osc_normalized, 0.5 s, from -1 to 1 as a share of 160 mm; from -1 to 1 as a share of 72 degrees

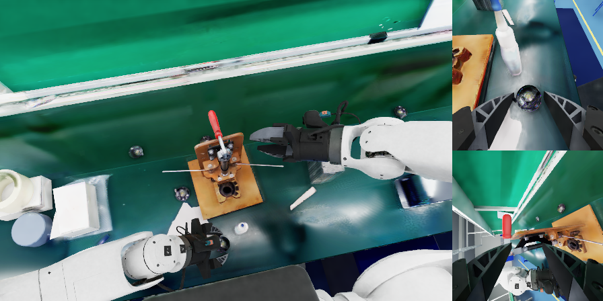R 334 -127 261, 38 84 -40, -15 -37 -92, 55. L 155 -4 11, 3 -60 -80, -100 -6 0, 63. Camera 102 -6 888, 35 -7 -93, -20 -98 0

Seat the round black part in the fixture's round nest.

[0.000, 0.000, 0.000, 0.000, 0.000, 0.000, -0.24, -0.002, -0.001, 0.022, 0.000, 0.000, 0.000, 0.30]
